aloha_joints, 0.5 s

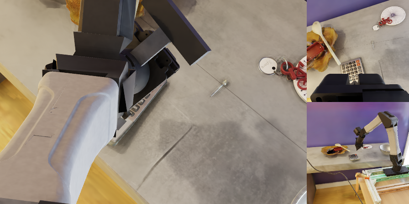R joints 33 109 68 -15 12 44, 376 234 104, 58 11 -81, -18 -95 -26, 0. Camera 157 -3 763, 31 26 -91, 64 -77 0
[0.572, 1.902, 1.193, -0.266, 0.218, 0.773, 0.00]

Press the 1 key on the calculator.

[0.586, 1.968, 1.172, -0.223, 0.200, 0.807, 0.00]
